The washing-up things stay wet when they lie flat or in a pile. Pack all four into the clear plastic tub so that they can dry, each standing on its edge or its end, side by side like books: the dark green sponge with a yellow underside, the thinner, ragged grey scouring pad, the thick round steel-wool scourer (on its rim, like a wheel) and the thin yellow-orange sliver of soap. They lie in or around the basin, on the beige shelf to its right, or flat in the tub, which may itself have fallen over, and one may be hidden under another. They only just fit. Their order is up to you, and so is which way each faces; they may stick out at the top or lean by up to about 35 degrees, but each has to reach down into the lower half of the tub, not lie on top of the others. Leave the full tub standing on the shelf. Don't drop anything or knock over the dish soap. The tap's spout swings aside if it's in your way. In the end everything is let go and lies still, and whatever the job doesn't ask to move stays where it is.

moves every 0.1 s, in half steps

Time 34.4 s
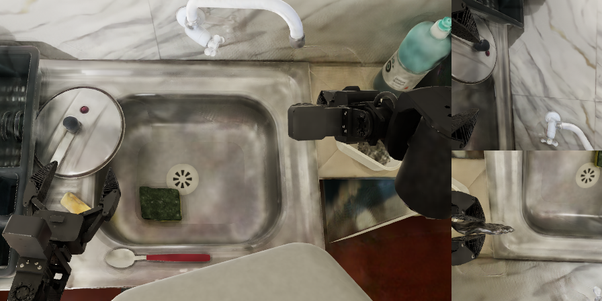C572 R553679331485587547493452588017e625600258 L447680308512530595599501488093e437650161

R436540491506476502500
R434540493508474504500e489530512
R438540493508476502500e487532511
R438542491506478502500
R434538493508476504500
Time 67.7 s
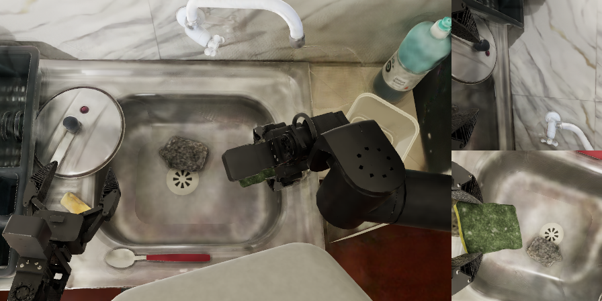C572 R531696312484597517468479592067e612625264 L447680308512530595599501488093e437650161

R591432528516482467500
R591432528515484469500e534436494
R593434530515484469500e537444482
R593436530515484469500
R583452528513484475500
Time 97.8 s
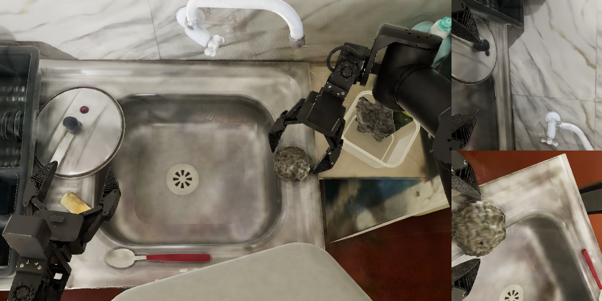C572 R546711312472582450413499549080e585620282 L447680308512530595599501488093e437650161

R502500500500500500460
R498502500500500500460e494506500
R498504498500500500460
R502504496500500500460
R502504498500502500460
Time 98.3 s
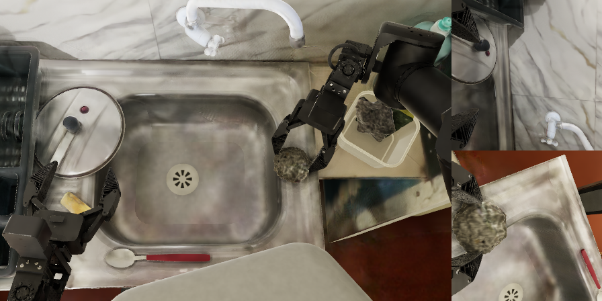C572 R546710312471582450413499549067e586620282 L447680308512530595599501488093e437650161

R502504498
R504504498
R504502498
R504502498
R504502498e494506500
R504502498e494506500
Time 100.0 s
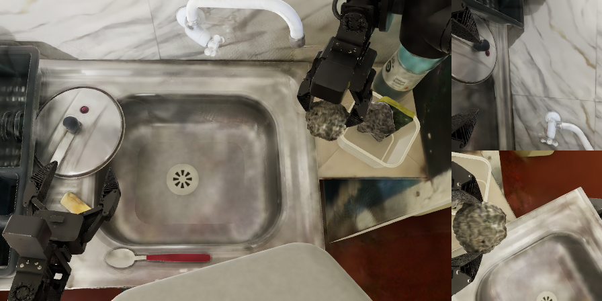C572 R558677327505597476412516545067e599584280 L447680308512530595599501488093e437650161

R522416543527492475500
R528434537529494477500
R533450532531494479500
R541476520531496483500
R543492514533498487500
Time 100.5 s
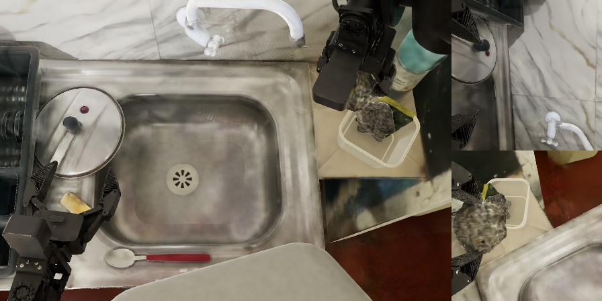C572 R568665336525597504414520547067e604573273 L447680308512530595599501488093e437650161

R546514498535500490500e560502455
R545524488534500492500e566516451
R539536472532498493500
R540538466534498494500
R534540460530498495500
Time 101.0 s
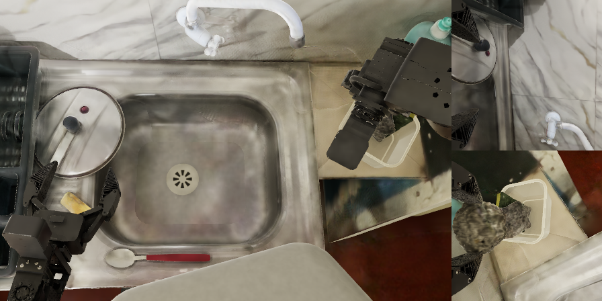C572 R580671334533588535416510553067e618576262 L447680308512530595599501488093e437650161

R528536461524500497500
R523530469518500497500
R511522478508500498500
R511518482508500498500
R513512489512500497500
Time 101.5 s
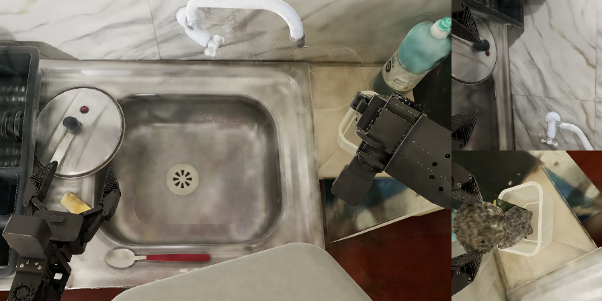C572 R585676329535580549416504554067e624582257 L447680308512530595599501488093e437650161

R513518481508500498500
R509514486506500498500
R509512488506500498500
R507512488506500498500
R509512488506500498500
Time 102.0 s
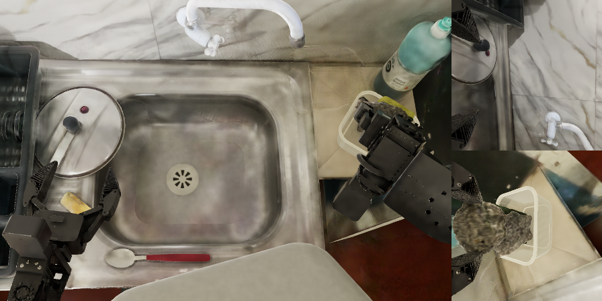C572 R588679327537575554416502554067e626585255 L447680308512530595599501488093e437650161

R509512488506500498500
R504508490
R500506494
hold
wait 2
R500526504
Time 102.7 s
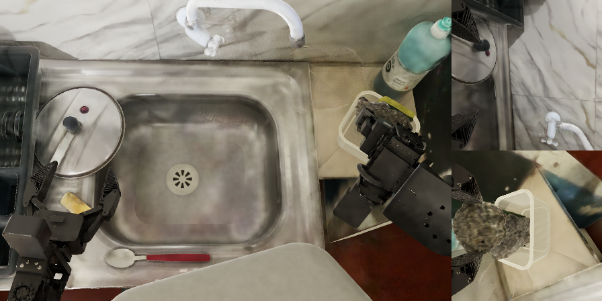C572 R589681326537574556416501555067e626587256 L447680308512530595599501488093e437650161

R504554508500502502500
R506566508
R504558508
R502544506
R504534504
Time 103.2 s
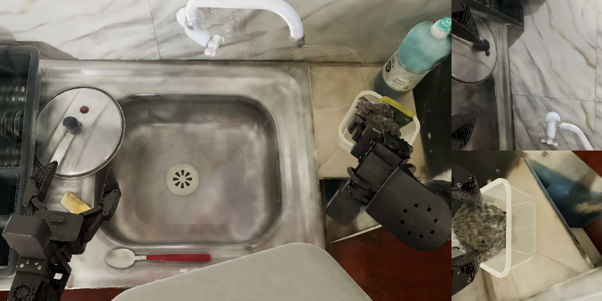C572 R590694328537574556417500555067e622593262 L447680308512530595599501488093e437650161

R504528504
R502524504500502502500
R500520504
R500514504
R502514504
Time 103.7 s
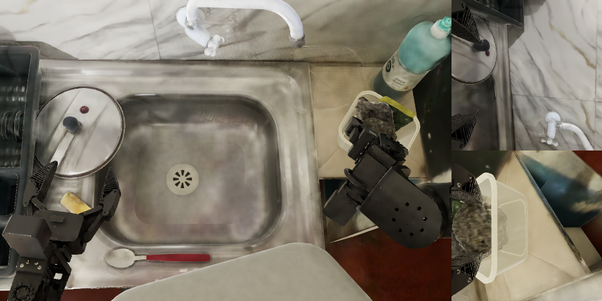C572 R590699329537575555417500556067e621595263 L447680308512530595599501488093e437650161

R502514506
R502514506
R502510506
R502504504
hold
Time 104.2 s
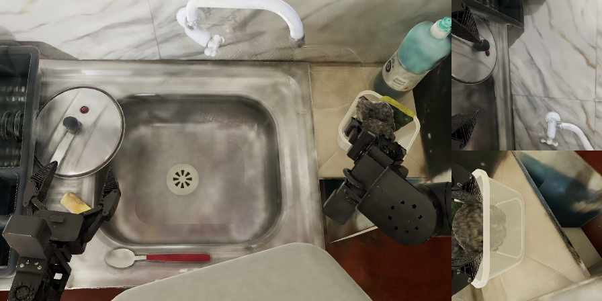C572 R591702329537575555417500556067e620597264 L447680308512530595599501488093e437650161

hold
hold
R498500502500500500517
R500500502500500500517
R500500500500500500513
R500500500500500500506
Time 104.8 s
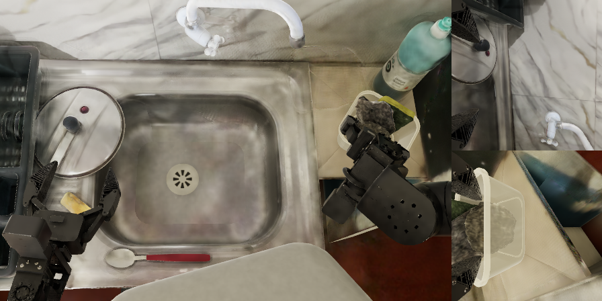C572 R591702330537575555417500556082e620597264 L447680308512530595599501488093e437650161

hold
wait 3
R496490494
R492478490
R485458479
R481444471
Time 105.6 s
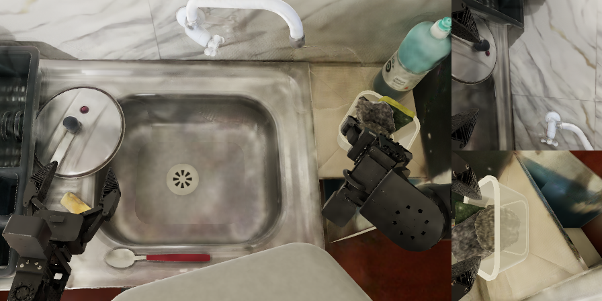C572 R589696327537575555417500556083e621594263 L447680308512530595599501488093e437650161

R476430465
R474424461
R481452477
R492484494
hold
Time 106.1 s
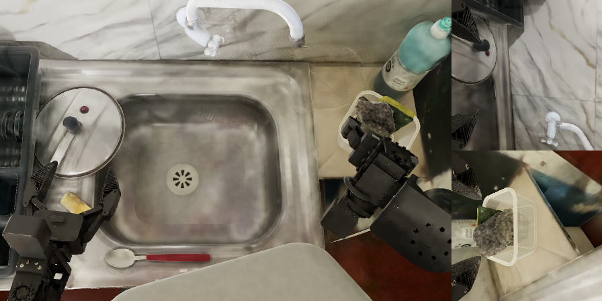C572 R585684321537575555417499556083e624589258 L447680308512530595599501488093e437649160

hold
hold
R505496488496500508462 L487494473500492500500
R507488480491498518462 L474490447500484500500
R511480480491500524468 L469492431498480500500e495424438
R508480490495502516485 L482498451498486500500e468442462
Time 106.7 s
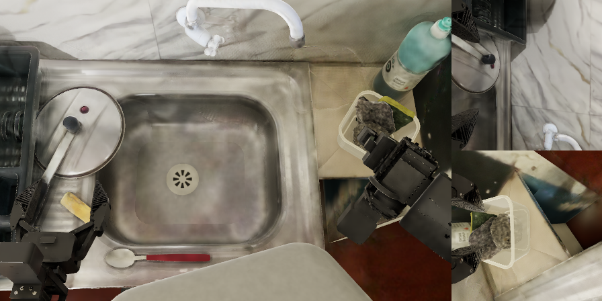C572 R587683317528582550417494555047e632589245 L442677299501529596600501499093e439640152

R506480490495502516500 L484498453498488500500
R503484482493498520500 L473490445498482498500
R505480484493502524500 L463492436498478498500e492424460
R493482486493506524500 L455488444498476500500e475430471
R482482489495508522500 L454490448496478500500
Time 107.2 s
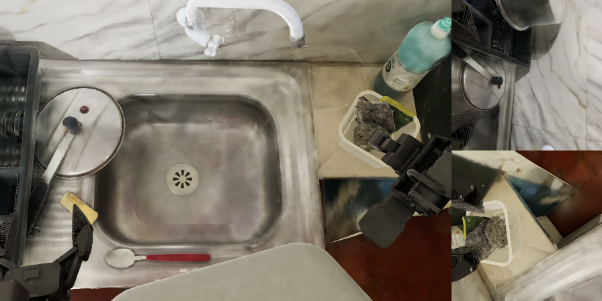C572 R586680312513589543420484558045e637596228 L432674286484530594599500517093e436625144

R477486487493506520500 L452484456498478500500
R463494486493508520500 L442484463498476500500e487456487
R450498490495512518500 L435480469500474500500e470464495
R441504485493512518500 L439478473500478500500
R463506486494506510500 L463488484500488500500
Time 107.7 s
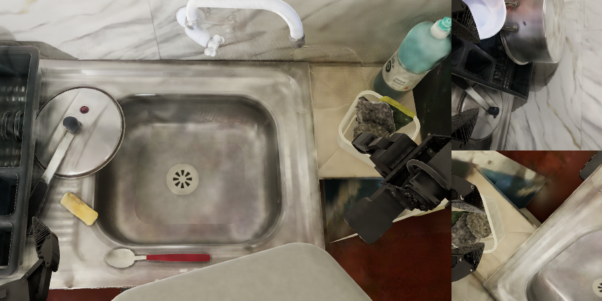C572 R576680309502593537429475566045e637594230 L419670278466531589593500536093e435616141

R460504490496508510500 L457484484500484500500e472482501
R440506489493514514500e483476555 L443480479500478500500e464478502
R427510483493512516500 L441476479500478502500
R451508488496506510500 L461486486500486500500
R453508486494508510500 L457484486500484500500e468484505
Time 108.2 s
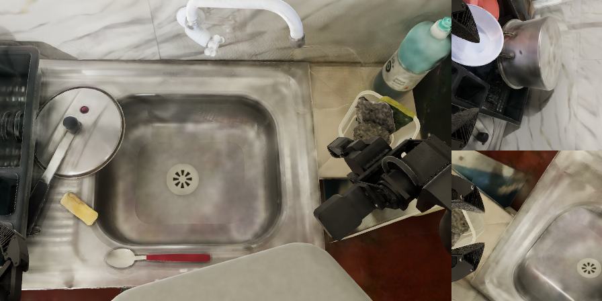C572 R563681305495595532440471575045e633589243 L405666273450531581585499552093e431613141

R438506489493514516500 L441482481498478500500e456484508
R425508485493512518500 L439476483500480502500
R452504490496506510500 L460482490500488502500
R452504490496508510500 L456486490500486500500e461492510
R438508489495514514500 L440482489500480500500e449494516
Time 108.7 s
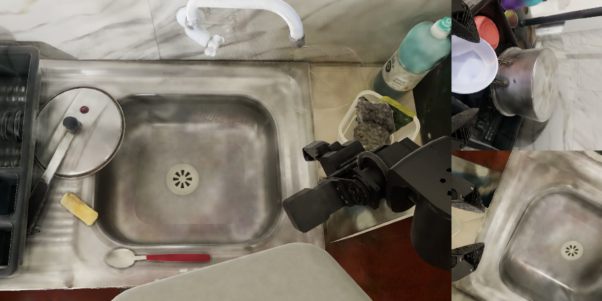C572 R549683303487595528453469583045e627589254 L391662269437532571575499566093e424611143

R423508484493514518500 L434478493500480502500
R451504488495506512500 L460484498500488502500
R452504492495508512500 L488488503e471494511
R438508489493514516500 L500496502e467486511
R423508486493514518500
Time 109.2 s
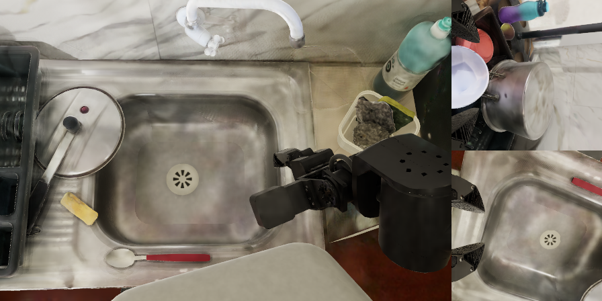C572 R534685299478594525466469589045e620597264 L385659269432531567570500571093e417610145

R452504494496508510500
R452504492495510512500
R440506491493516516500e471562521 Le482492507
R423508484491516520500 Le478490509
R450506492495508512500
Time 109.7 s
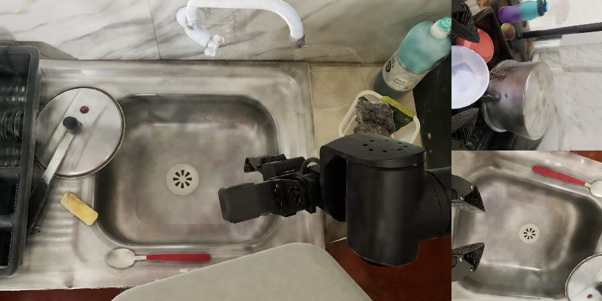C572 R520687296469592523480470593045e612610270 L385659269432531567570500571093e415609146

R452506490495508512500
R440508489493514516500
R425510483491516520500
R452506490493512512500e469532511 Le477490511
R453506488493510512500e469524511 Le475488511
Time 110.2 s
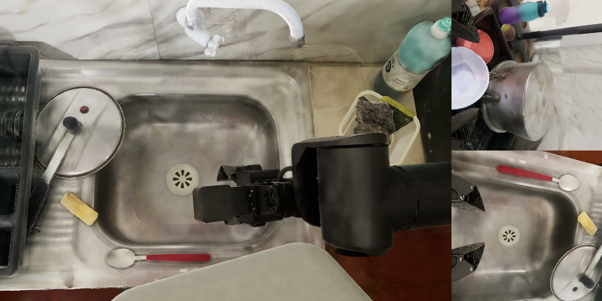C572 R506689293461589522493473596045e604622272 L385659269432531566570500571093e413608147

R442504497495514514500
R427510485491516518500
R455506488491510512500
R457508488491510512500e478518503
R440508491493516514500e470522505 Le477490511
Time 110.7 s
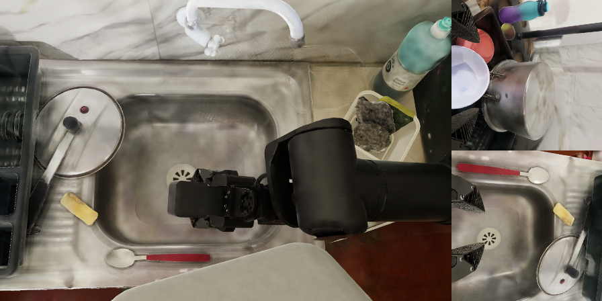C572 R492690291452585523508478597045e597632271 L385659269432531566570500572093e412607148

R431512485491516516500 Le475490513
R457508488494510510500
R459508488494510510500
R440508489493514516500e476520497
R427512481491516518500e470526495
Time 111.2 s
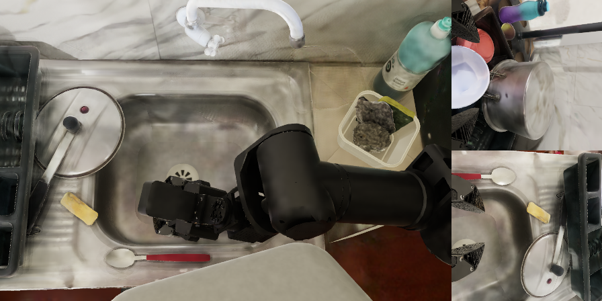C572 R477691288444579524522486597045e589640270 L385659269432531567570500571093e409606149

R463514488494508508500 Le479490511
R457514486494510510500 Le477490513
R442514493495518512500
R431518483491518514500
R433524485493518512500
